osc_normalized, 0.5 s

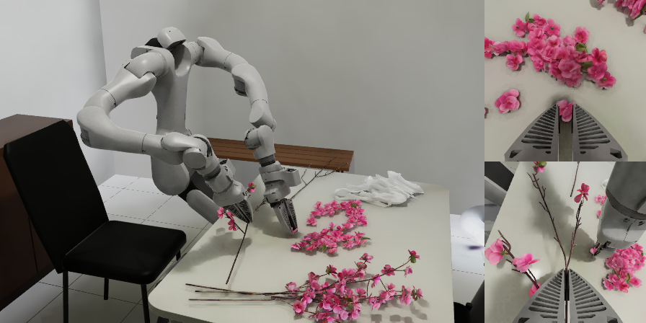R 420 -309 79, 33 46 -82, 92 4 39, 5. L 547 -227 21, 39 -11 -91, -27 -96 0, 23. Camera 908 -1736 831, -32 88 -34, 94 34 0

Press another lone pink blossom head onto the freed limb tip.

[0.000, 0.000, 0.000, 0.000, 0.000, 0.000, 0.94, -0.023, 0.001, 0.071, -0.009, -0.004, -0.011, 0.68]
